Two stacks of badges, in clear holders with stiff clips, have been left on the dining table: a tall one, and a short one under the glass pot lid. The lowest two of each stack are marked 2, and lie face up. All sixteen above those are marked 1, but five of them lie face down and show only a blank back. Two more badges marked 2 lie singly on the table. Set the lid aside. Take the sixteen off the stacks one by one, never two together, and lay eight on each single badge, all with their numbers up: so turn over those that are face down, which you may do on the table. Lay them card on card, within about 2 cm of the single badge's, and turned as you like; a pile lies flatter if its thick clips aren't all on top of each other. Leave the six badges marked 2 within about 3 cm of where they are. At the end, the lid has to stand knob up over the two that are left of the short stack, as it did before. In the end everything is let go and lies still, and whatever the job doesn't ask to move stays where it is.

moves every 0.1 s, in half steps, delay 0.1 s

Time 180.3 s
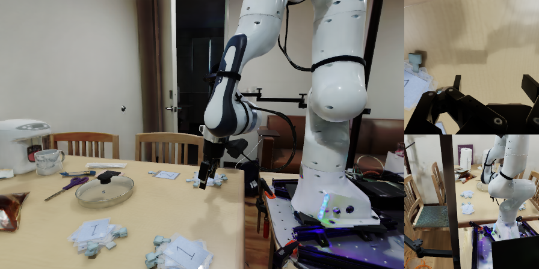C514 R502591419484599504464498407088e563433397

R431478318502486478500e512496457
R421476297502486478500e497500442
R409474288504486480500e482506428
R403476293503488482500e467514419
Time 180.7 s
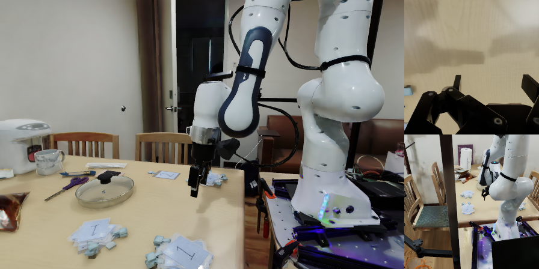C514 R495588398491600501469498405088e565432393

R400480303501490484500e453520414
R406486334503492486500e447524417
R414498372503494490500
R434514430507498493500
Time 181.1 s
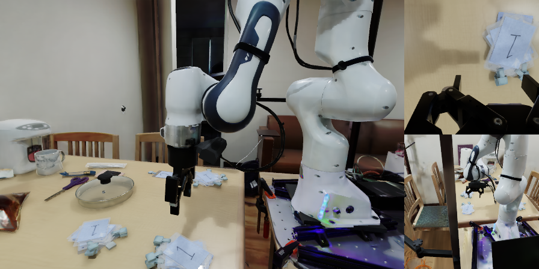C514 R483582366497600497476496403088e564433385

R449522466507500493500
R465524491508502495500
R476524500506502497500
R483524507506502499500
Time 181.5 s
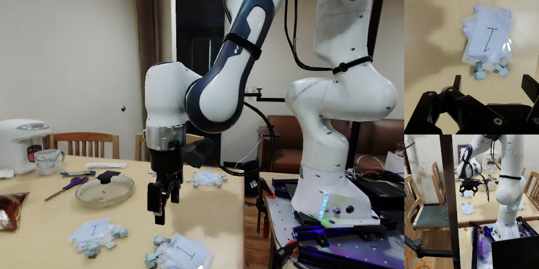C514 R479582363499600498477497403088e561434382

R487522507506502499500
R487522507506502499500
R487522507506502499500
R489520507
